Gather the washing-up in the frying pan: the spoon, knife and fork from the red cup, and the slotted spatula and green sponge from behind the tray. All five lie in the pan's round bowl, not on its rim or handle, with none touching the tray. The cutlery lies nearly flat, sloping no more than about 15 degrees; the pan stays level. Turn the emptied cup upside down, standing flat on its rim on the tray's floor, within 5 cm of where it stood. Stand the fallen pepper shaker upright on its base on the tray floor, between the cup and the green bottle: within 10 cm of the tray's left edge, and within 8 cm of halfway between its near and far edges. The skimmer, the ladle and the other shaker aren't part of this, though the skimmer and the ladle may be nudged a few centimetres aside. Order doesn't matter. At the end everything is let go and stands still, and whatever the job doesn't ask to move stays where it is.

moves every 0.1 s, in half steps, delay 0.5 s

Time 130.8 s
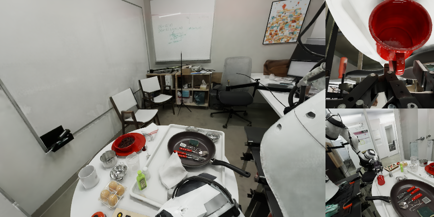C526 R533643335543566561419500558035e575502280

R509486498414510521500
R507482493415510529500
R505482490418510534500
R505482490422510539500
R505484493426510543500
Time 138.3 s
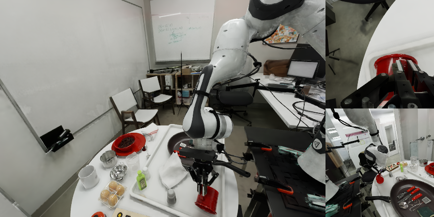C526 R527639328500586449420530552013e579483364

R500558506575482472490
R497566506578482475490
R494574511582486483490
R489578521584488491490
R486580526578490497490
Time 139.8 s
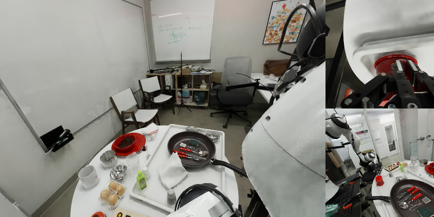C526 R528658321536580549418501558013e569505286

R495512513
R497510508
R498506504
hold
hold
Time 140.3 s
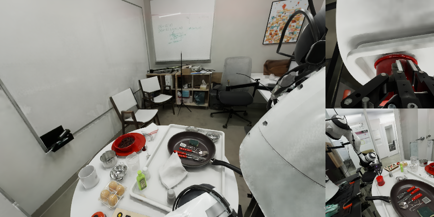C526 R527659322536580549419500558013e569507286

hold
hold
R499498499500498500526
R500498500500498500526
R500498500500498500525
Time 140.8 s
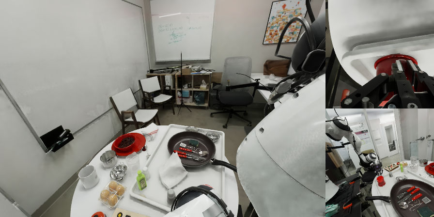C526 R526660324536579550419500559013e568509285

R500498500500500500516
R501498501499500499508
hold
Re502500496
R496486493
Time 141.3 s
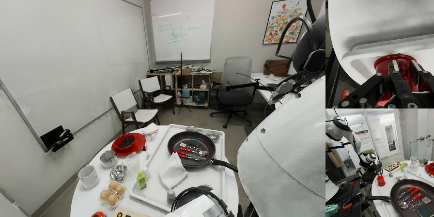C526 R526660323536578550419500558035e569509285

R491472484
R483446472
R478426461496498501500
R482390462480498510500
R490362471465500521500
R505356485456500523500
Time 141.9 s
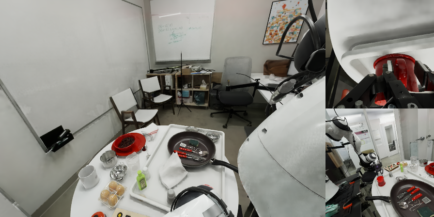C526 R525659323536578551419499559039e570507285

R517358492453500526500
R527388494459500521500
R529416493467498517500
R524448491478498512500
R519472491485498508500
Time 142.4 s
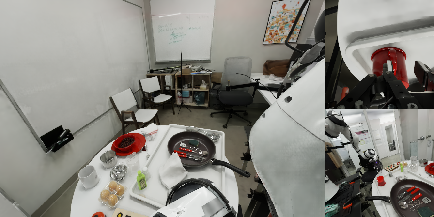C526 R518641319528587542419498558039e575494287

R513488491491498505500
R506494492493498504500
R503496492493496504500
R502496490493496504500
R502494490493498504500
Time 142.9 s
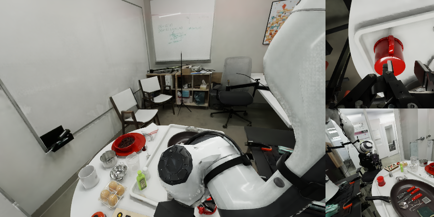C526 R521629319522593530419500559039e581477295

R503494492
R502494496
hold
hold
hold
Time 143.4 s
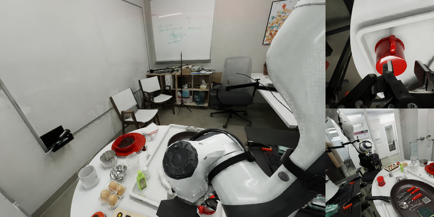C526 R522629318520594528419500558039e582475296

R500504500
R500504500
R497504500
R499504501
R499504501
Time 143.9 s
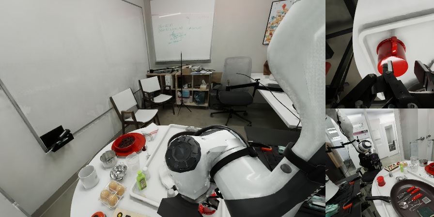C526 R522628318519595526419501558039e582474298

R499504501
R499504501
R499504501
R499504501
R499504501
R499504501
R499502501
R497502500
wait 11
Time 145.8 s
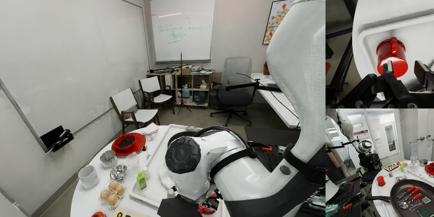C526 R522628318519595526419500558039e582474298

hold
hold
hold
hold
hold
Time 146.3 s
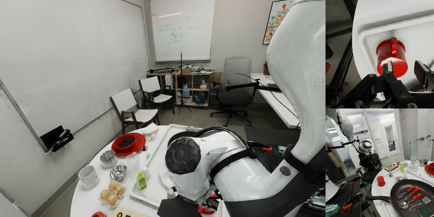C526 R522628317519595526418500558039e582474298

done
